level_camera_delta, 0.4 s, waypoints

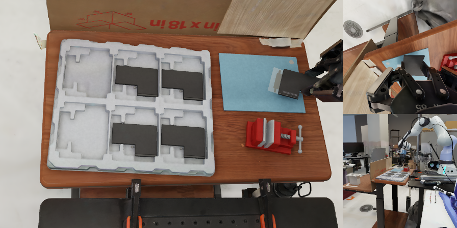R 438 801 446, -34 94 9, -30 -1 -95, 44. Camera 851, 15 91 40, 99 -16 0

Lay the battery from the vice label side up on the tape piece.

R506514515508501521460
